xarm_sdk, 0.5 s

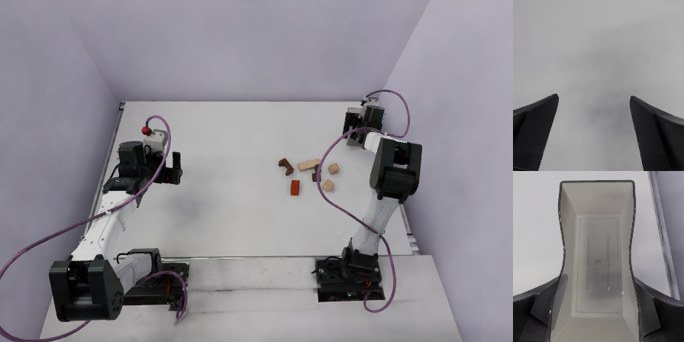R 529 -433 67, 79 -19 -58, -18 -98 8, 79. L 306 277 154, 76 -20 -61, -22 -97 5, 91. Camera -177 15 940, 51 -4 -86, -2 -100 3
right.set_servo_cartesian([529.3, -432.6, 66.9, 172.3, -54.1, -4.1])
right.set_gripper_position(741)
left.set_servo_cartesian([306.2, 276.8, 154.2, 175.7, -52.1, -9.6])
left.set_gripper_position(850)

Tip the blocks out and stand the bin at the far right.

right.set_servo_cartesian([552.8, -432.3, 48.6, 179.9, -59.6, -12.4])
right.set_gripper_position(364)
left.set_servo_cartesian([306.3, 276.8, 154.4, 175.7, -52.2, -9.6])
